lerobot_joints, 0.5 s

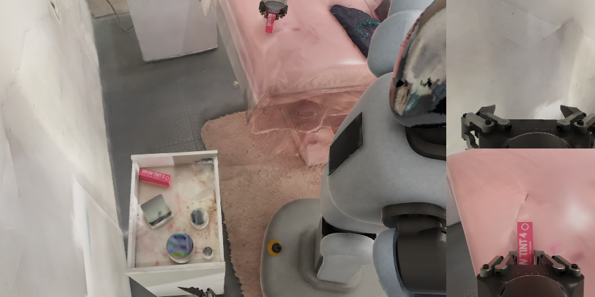R joints -28 -15 -24 108 161 19 70, 284 -655 291, 2 -50 -87, -100 2 -4, 26. L joints 97 -63 -72 -134 -40 34 24, 417 337 399, 93 -24 -29, -25 -97 1, 103. Camera 291 376 1224, 7 -46 -88, -99 -16 0
{"right_j1.pos": -28.4, "right_j2.pos": -14.8, "right_j3.pos": -23.9, "right_j4.pos": 108.4, "right_j5.pos": 160.9, "right_j6.pos": 19.4, "right_j7.pos": 70.1, "right_grip.pos": 25, "left_j1.pos": 97.4, "left_j2.pos": -62.8, "left_j3.pos": -71.8, "left_j4.pos": -133.8, "left_j5.pos": -39.5, "left_j6.pos": 33.9, "left_j7.pos": 24.0, "left_grip.pos": 100}

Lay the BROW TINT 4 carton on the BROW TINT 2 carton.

{"right_j1.pos": -28.1, "right_j2.pos": -7.0, "right_j3.pos": -12.3, "right_j4.pos": 117.1, "right_j5.pos": 151.8, "right_j6.pos": 16.9, "right_j7.pos": 84.0, "right_grip.pos": 15, "left_j1.pos": 97.4, "left_j2.pos": -62.8, "left_j3.pos": -71.8, "left_j4.pos": -133.8, "left_j5.pos": -39.5, "left_j6.pos": 33.9, "left_j7.pos": 24.0, "left_grip.pos": 100}
